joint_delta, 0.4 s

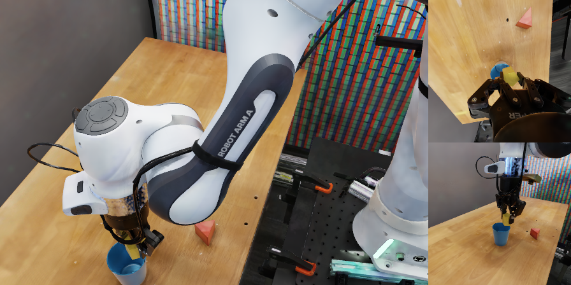R joints 7 14 23 -132 -10 146 -40, 455 270 127, 2 -1 -100, -98 21 -2, 39. Camera 170 562 822, 26 -63 -73, -92 -39 0

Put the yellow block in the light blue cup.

R501536506541499480464461
